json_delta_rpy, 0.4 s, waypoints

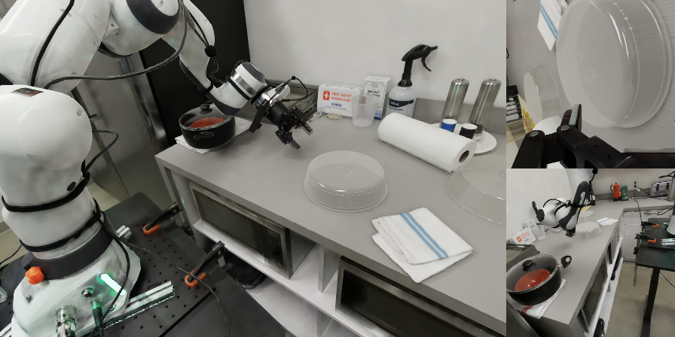R 671 12 107, 3 -82 -58, -1 58 -82, 84. Camera 36 -470 562, 52 64 -56, 71 -69 -12

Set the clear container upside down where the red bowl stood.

{"arm": {"position": {"x": -11.2, "y": 5.1, "z": 32.7}, "rotation": {"roll": 6.6, "pitch": 0.8, "yaw": -0.4}}}
